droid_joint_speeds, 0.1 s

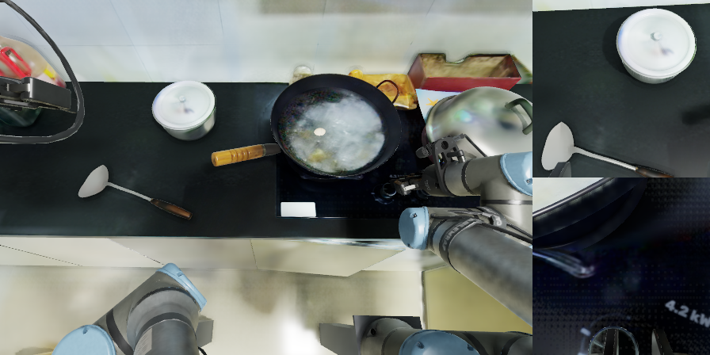R joints -91 -88 -145 -14 106 -23, 413 -367 63, 39 26 -88, 43 -90 -7, 26. L joints -47 -55 -110 -85 72 41, 377 351 403, 48 -2 -88, -4 -100 0, 88. Camera 81 -9 741, 45 1 -89, 1 -100 -1

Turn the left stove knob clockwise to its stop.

[-0.03, -0.07, 0.03, 0.01, 0.09, -0.22, 0.70, 0.00, 0.00, 0.00, 0.00, 0.00, 0.00, 0.00]
